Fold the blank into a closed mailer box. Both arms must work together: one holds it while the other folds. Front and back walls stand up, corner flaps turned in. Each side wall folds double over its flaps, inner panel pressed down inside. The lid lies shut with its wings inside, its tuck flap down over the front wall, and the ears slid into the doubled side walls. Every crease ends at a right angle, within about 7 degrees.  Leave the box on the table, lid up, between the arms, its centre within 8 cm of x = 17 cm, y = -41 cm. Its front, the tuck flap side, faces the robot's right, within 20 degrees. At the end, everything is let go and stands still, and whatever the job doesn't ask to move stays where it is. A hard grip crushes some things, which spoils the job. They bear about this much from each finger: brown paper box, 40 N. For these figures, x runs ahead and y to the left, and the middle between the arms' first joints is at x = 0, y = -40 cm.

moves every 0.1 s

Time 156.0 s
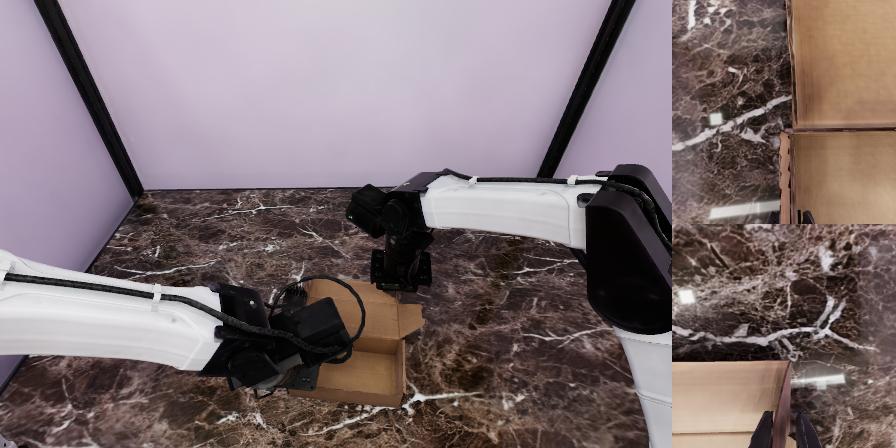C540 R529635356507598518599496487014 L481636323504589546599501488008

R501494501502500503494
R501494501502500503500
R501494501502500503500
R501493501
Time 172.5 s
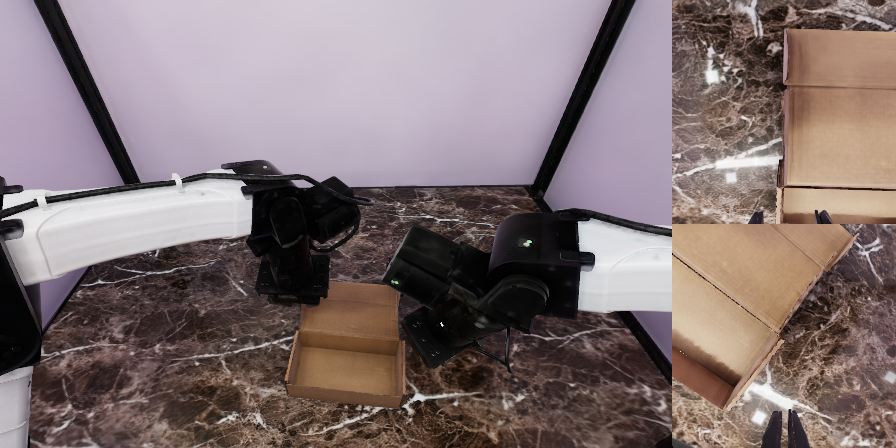C540 R531615320488592536584490554006 L485619341502598517600500493026

R499504501507456483500 L502496527486506503500
R499504501508452482495 L499508514486506504500
R499504501508448480495 L495517501486505505500
R486510498506455481500 L498517498489505504500
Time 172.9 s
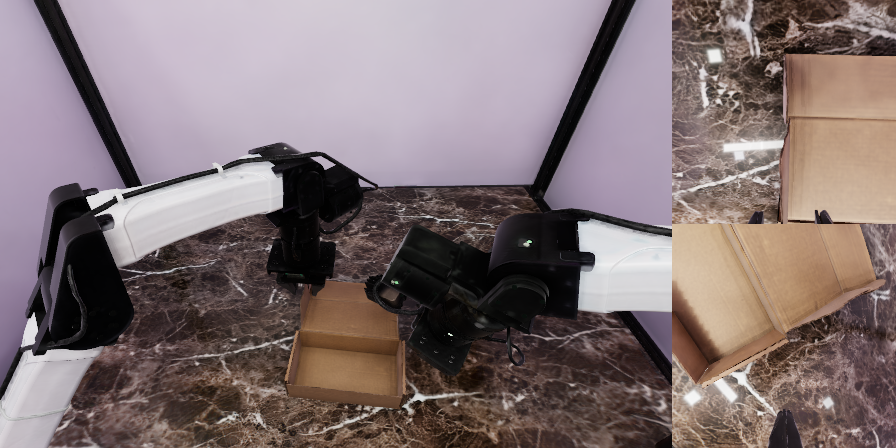C540 R531615320488592536551474582000 L485624348497600504600503491026

R473516494504465482500 L500517499493504503500
R461521492502475485500 L499514500496503502500
R457527494501479488506 L500508502
R462529498502481491500 L501507502
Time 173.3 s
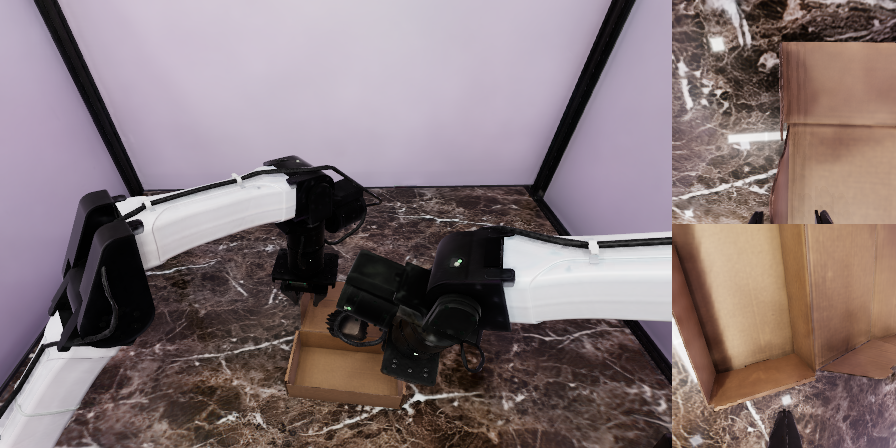C540 R521622318494594535524468591000 L485629347494600499599506490026

R472525502502485494500 L500508502
R477529503502489498500 L500506502
R481531502502492501500 L502501504501502498500
R484532502502494503500 L503497505502502497500
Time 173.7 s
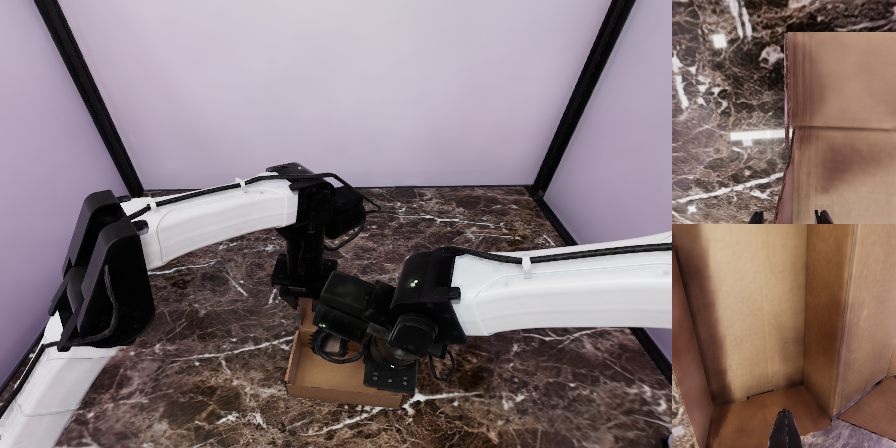C540 R516630319496594535515466593000 L484631346492600497599507490026

R490534500501495502500 L503497505502502497500
R493532498501496501500 L502497504502502497500
R493527498501496501500 L502496504502502498500
R494522498501497501500 L502495504502502498500
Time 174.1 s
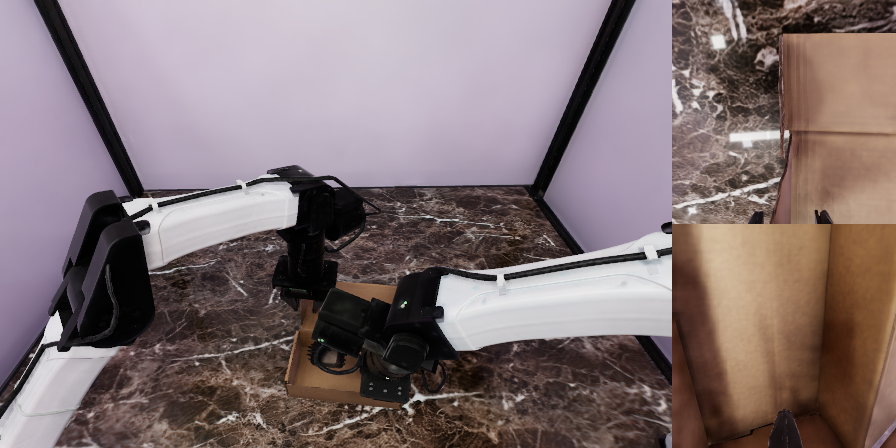C540 R515637320495593535515466593000 L485632346493600497599507489026

R495520498501497501500 L502493504
R496519497500497501500 L501493504
R498518497500497500500 L501493503
R498517496500497500500 L501493502
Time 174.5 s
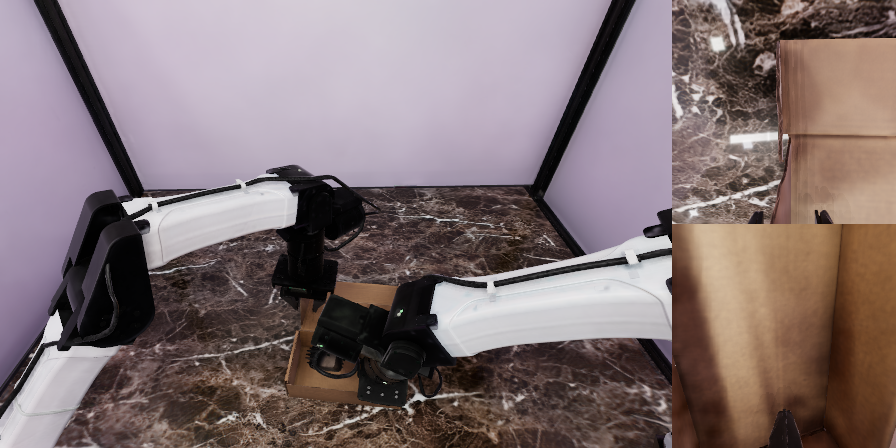C540 R515640320494593536515465593000 L485632347493600498599506488026

R498516496500497500500 L501493501
R499516496500497500500 L501494501
R499517496500497500500 L501494501
R500515496500497500500 L501495501
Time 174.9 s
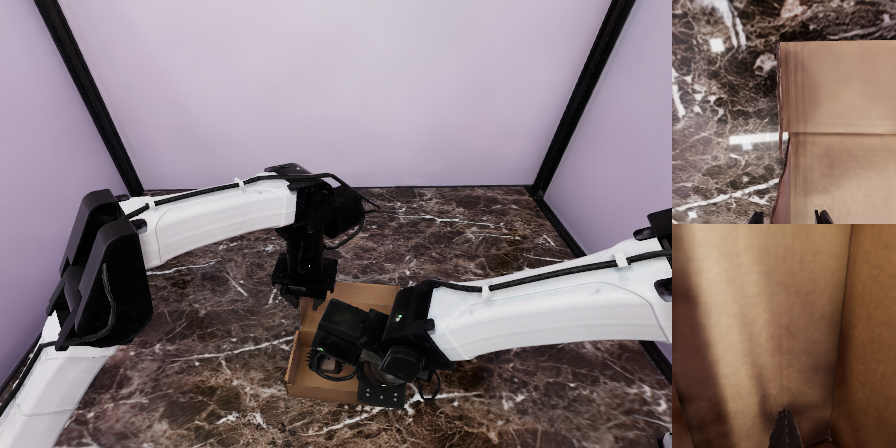C540 R515642320494593536515465592000 L485631347494600499599506488026

R499512496500497499500 L501497501
R499510496500497499500
R499509496500497499500
R499508496500497500500
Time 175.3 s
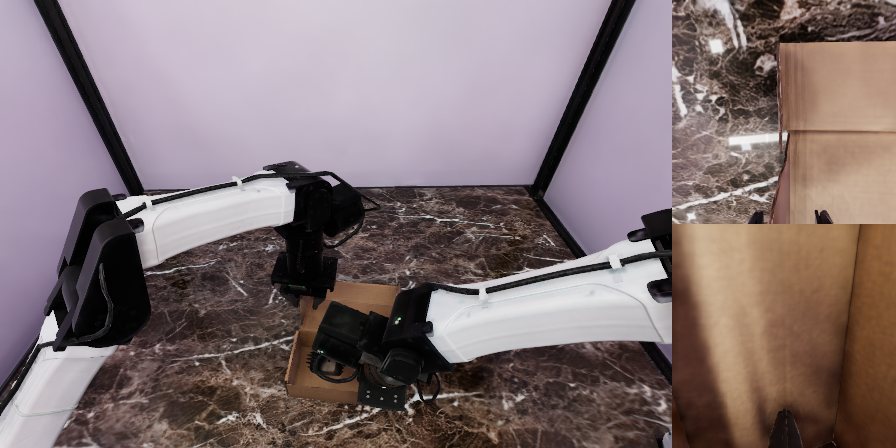C540 R515643320494593536515465592000 L485631347495600499599505488026

R499508496500497500500
R499508496500497500500
R500507497
R500507497
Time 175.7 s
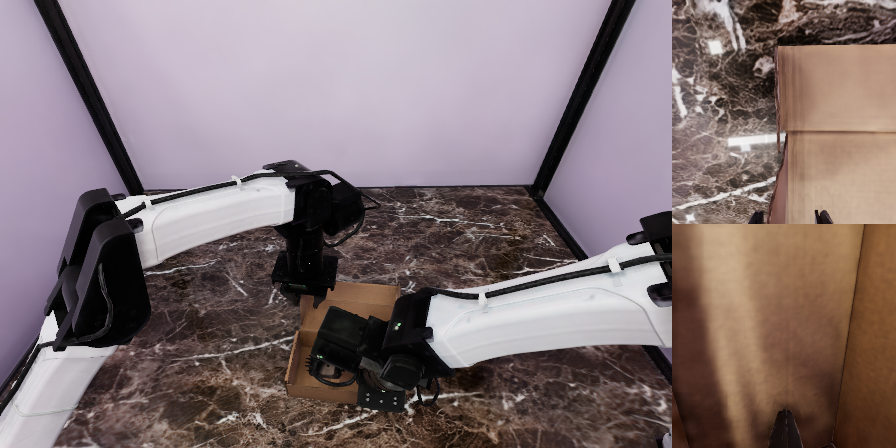C540 R514643320494592538513463592000 L485630347495600499599505488026

R500507497497499500500 L500502499
R500507497497499500500 L500502499
R500507497497500501500 L499502499
R500507497497500501500 L500502499
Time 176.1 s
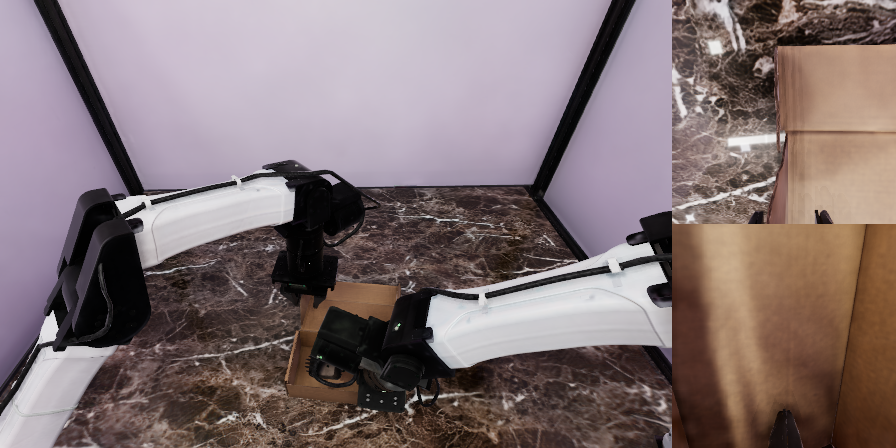C540 R514643320494592538512462592000 L485630347495600499599505488026

R500507497497500501500 L500502499
R500507497497500501500
R500507497497500501500
R500507497497500501500
R500507497497500501500 L499502499499500501495
R500507497497500501500 L499503499499500501495
R500507497497500501500 L499503500499500501492
R500507497497500501500 L499504500499500501492
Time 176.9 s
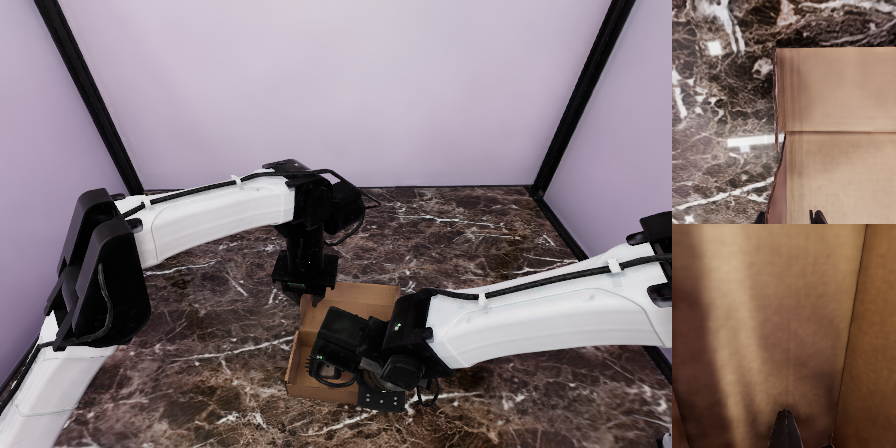C540 R514643320494592538512462592000 L486630347496600500599504488018

R500507497497500501500 L499504499499500501492
R500507497497500501500 L499504499499500502493
R500507497497500501500 L498505499499500502495
R500507497497500501500 L498505499
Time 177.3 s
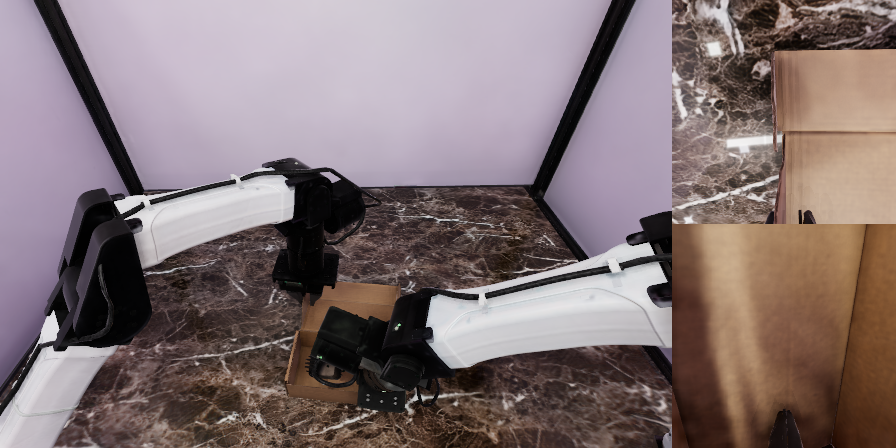C540 R514643320494592538512462592000 L486630348496600500599504488009

R500507497497500501500 L498505498
R500507497497500501500 L498505498
R501507497497500501500 L499503498
R500507497497500501500 L499502499500500500495
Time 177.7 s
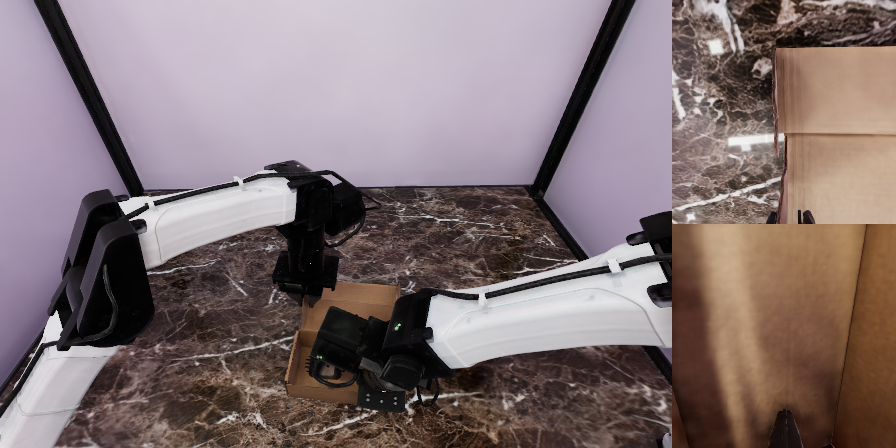C540 R514643320494592538512462592000 L485631347495600499599505488006

R500507497497500501500 L499501499500500500495
R500507497497500501500
R501507496496500500500
R501507496496500500500
R501507496496500500500
R501507497496500500500 L498501499500499501507
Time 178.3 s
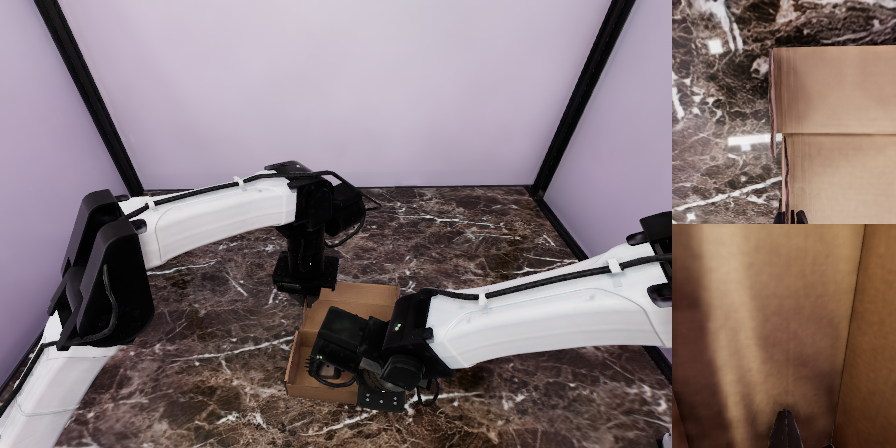C540 R514643320494592539512462592000 L485631347495600499599505488001

R501507497496500500500 L498500499500499501507
R501507497496500500500 L499499500500499501506
R501506497497500500500 L500497502
R501506497497500500500 L501497502
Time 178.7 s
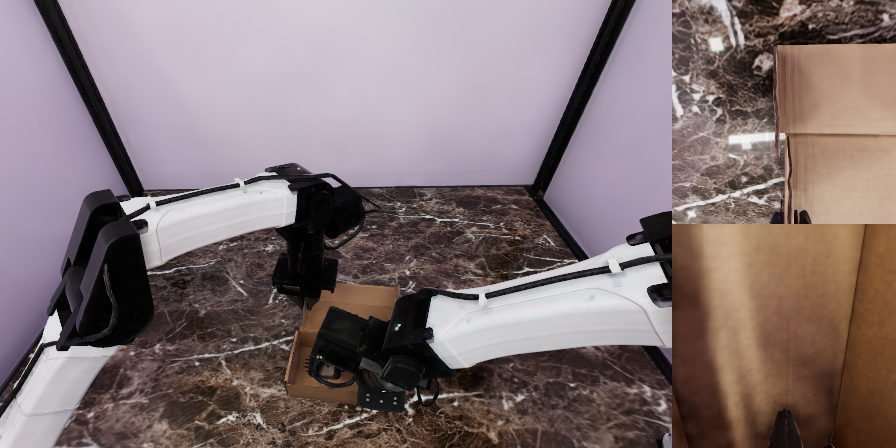C540 R514643320494592539512462592000 L485632347494600498599506488005

R501506497497500500500 L501497502
R501507496496500500500 L501497502501500499512
R501507496496500500500 L501497502501500499512
R501507496496500500500 L501497502501500499507
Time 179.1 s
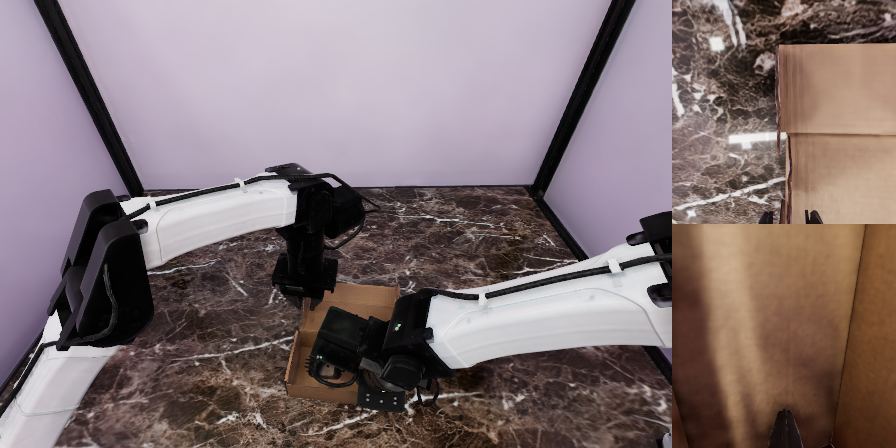C540 R514643320494592539512462592000 L485632347494600498599506488016

R501507497496500500500 L502497502
R501507497496500500500 L502497502
R501506497496500500500 L502497502
R501507497497500500500 L501498501
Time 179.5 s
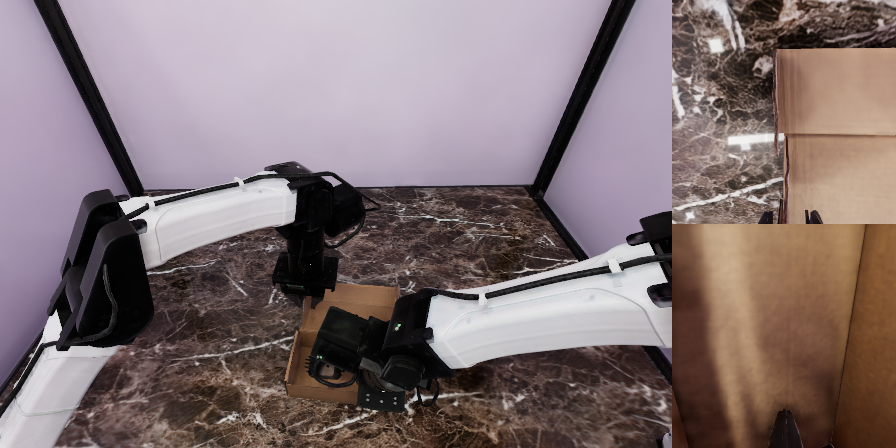C540 R514643320494592539512462592000 L485631347495600499599505488016

R501506497497501500500
R501506497497501500500
R501507496496500501500
R501507496496500501500
R501507496496500500500
R501507497497501500500
R501506497497501500500
R501507497496501500500
R501507496496500501500
R501507496496500501500
R501507497496501500500
R501506497497501500500
R501506497497501500500 L499501508500501499510
R501507497496501500500 L499502516500500498510
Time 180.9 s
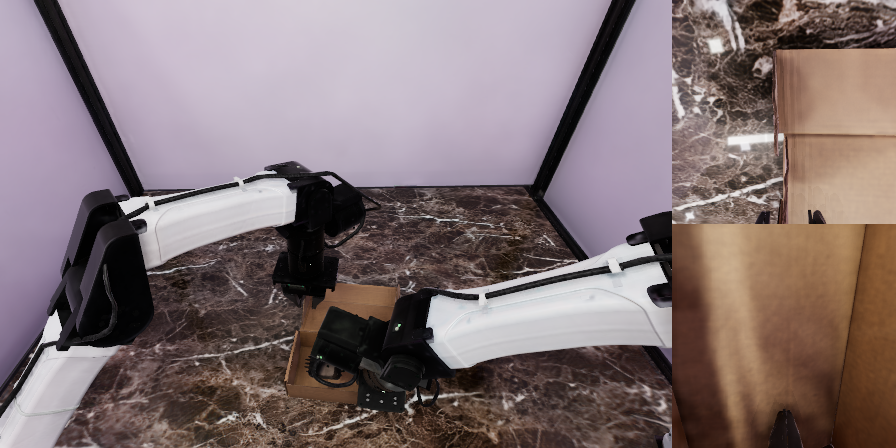C540 R514643320494592539512462592000 L486631348495600499599505489022

R501507496496500501500 L499503525500501497507
R501507496496500501500 L498508528
R501506497496501500500 L497515524497501500500
R501506497497501500500 L497518516495502501500
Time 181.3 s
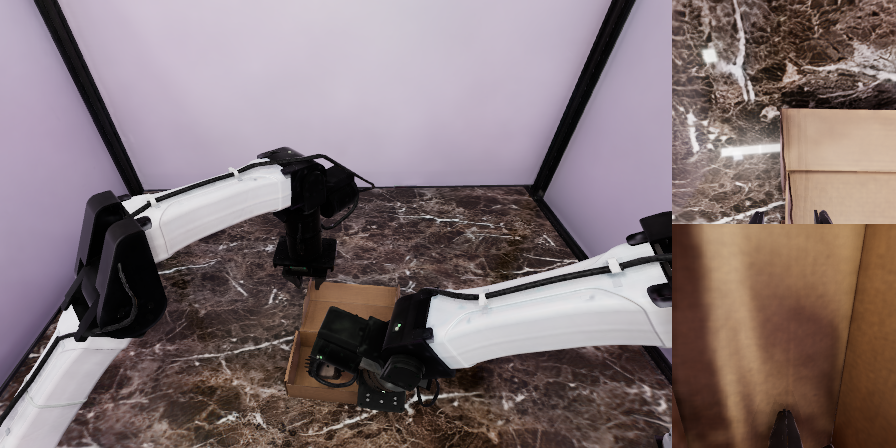C540 R514643320494592539512462592000 L486630357499600503600501490025

R501506497497501500500 L498516510495502501500
R501506497496501500500 L498513507495502500500
R501507496496500501500 L498512506496502500500
R501507496496500501500 L499512506496502500500
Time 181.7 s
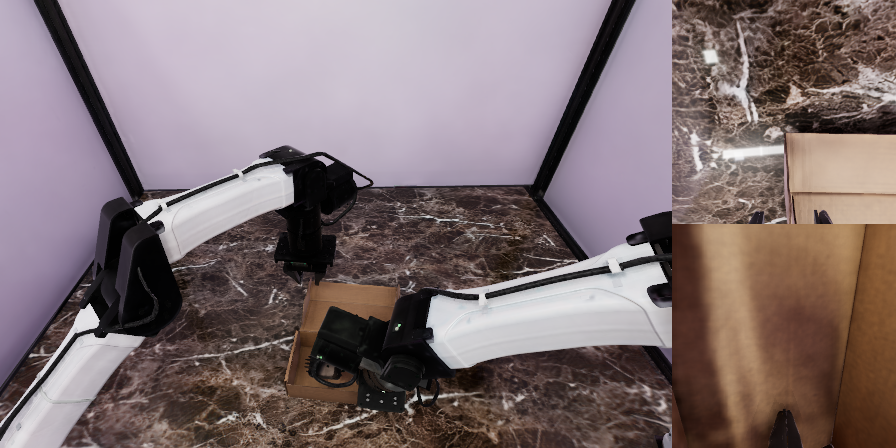C540 R514643320494592539512462592000 L485631361499600502599501490025

R501507497496501500500 L499513506496502499500
R501506497497501500500 L500514506495502499500
R501506497497501500500 L499514502495502500495
R501507497496501500500 L500513501496501500495
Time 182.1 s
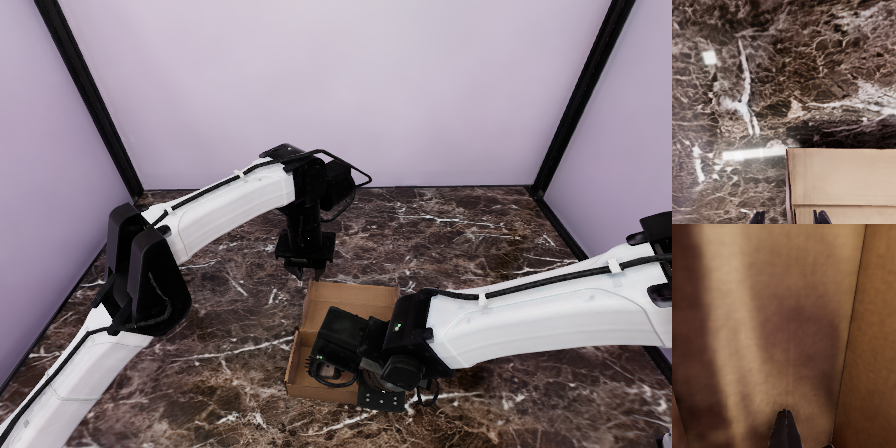C540 R514643320494592539512462592000 L485631363499600502599501490023

R501507496496501501500 L499513497495502500492
R501507496496501501500 L500511497496502500492
R501507496496501500500 L500512497496502500492
R501507497496501500500 L500512497496501500494
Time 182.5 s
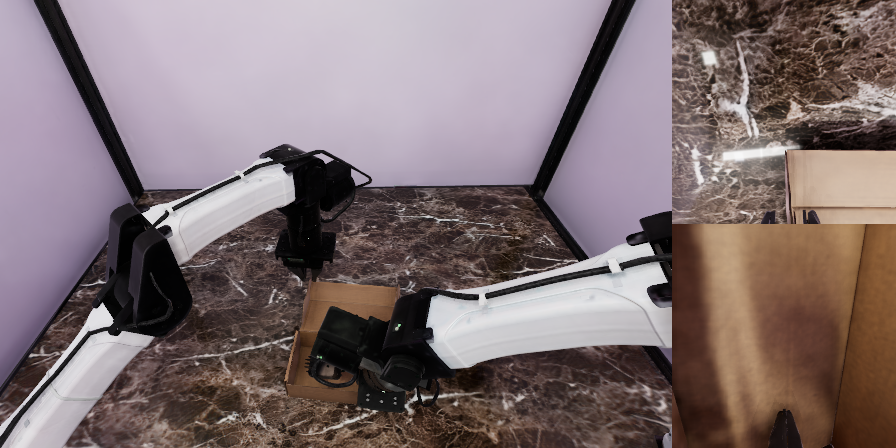C540 R514643320494592539512462592000 L486632363500600502599501489012

R501506497496501500500 L499511497496501500500
R501506497496501500500 L498511497496500500500
R501506497496501500500 L498508498497500501500
R501506497497501500500 L499505498
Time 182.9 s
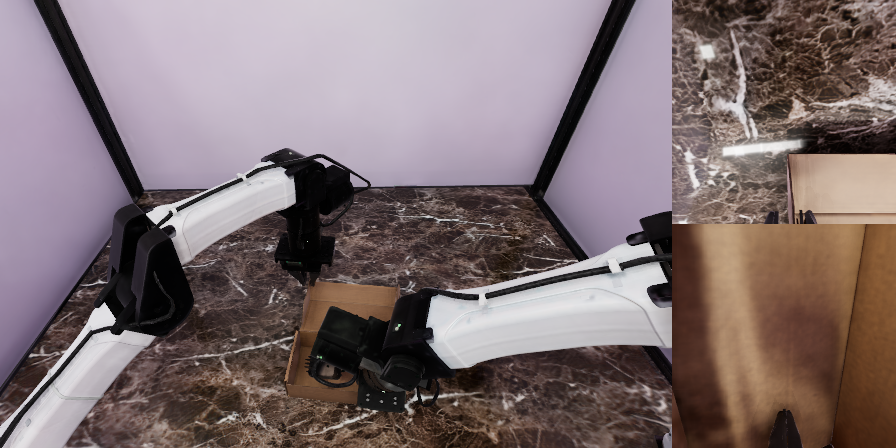C540 R514643320494592539512462592000 L485635362499600498599501488010

R501506497497501500500
R501507497496501500500 L502497501501500499495
R501507496496501501500 L502494501502500499495
R501507496496501501500 L502494501502500499495
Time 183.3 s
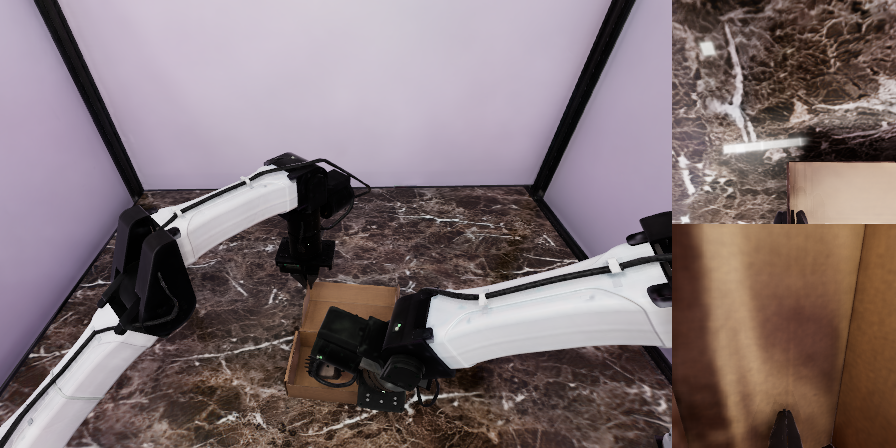C540 R514643320494592539512462592000 L485636362499600497599501488001

R501507496496501500500 L501494501
R501507497496501500500 L501494501
R502506497497500500500 L501494501
R502506497497500500500 L500494501501500499514
R501506497497500500500 L500494501501500499507
R501506497497501500500 L501494501501500499505
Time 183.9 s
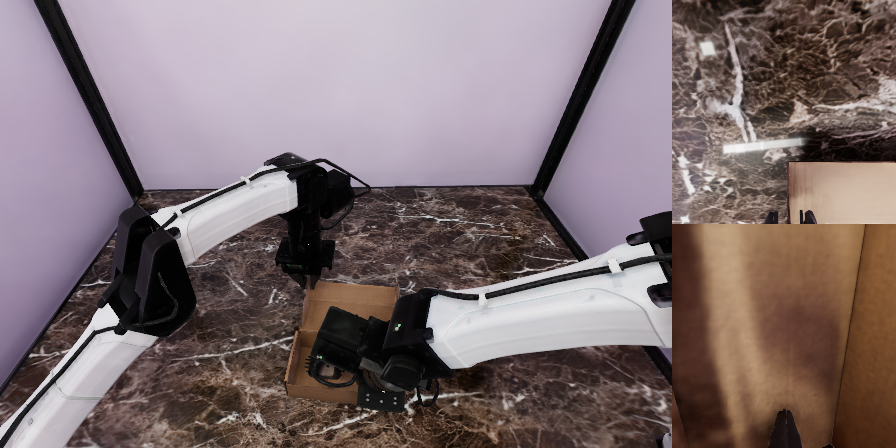C540 R514643320494592539512462592000 L485636362499600497599501489008

R502506497497501500500 L501495500
R502506497497501500500 L501495500
R501506497497500500500 L501495501
R501506497497500500500 L500495501
